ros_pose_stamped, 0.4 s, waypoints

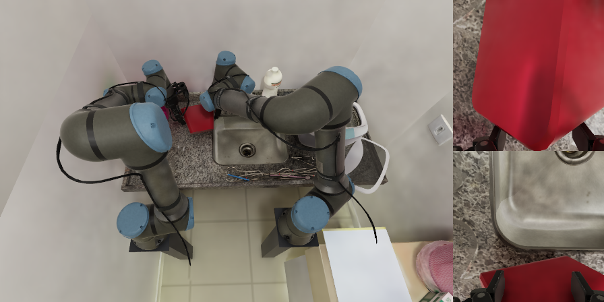R 550 25 99, -10 18 -98, -99 -5 9, 69. L 514 193 100, -8 -23 -97, -93 -34 15, 68. Camera -193 -25 1017, 49 0 -87, -3 -100 -2
right_pose: {position: {x: 0.5496, y: 0.0250, z: 0.0986}, orientation: {x: -0.718, y: 0.688, z: 0.099, w: 0.030}}
right_gripper: {position: 0.0687}
left_pose: {position: {x: 0.5140, y: 0.1927, z: 0.1004}, orientation: {x: 0.816, y: -0.564, z: 0.033, w: 0.117}}
left_gripper: {position: 0.0680}

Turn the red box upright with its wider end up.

right_pose: {position: {x: 0.5499, y: 0.0287, z: 0.1010}, orientation: {x: -0.719, y: 0.687, z: 0.093, w: 0.045}}
right_gripper: {position: 0.0677}
left_pose: {position: {x: 0.5152, y: 0.1901, z: 0.1024}, orientation: {x: 0.813, y: -0.570, z: 0.047, w: 0.108}}
left_gripper: {position: 0.0682}
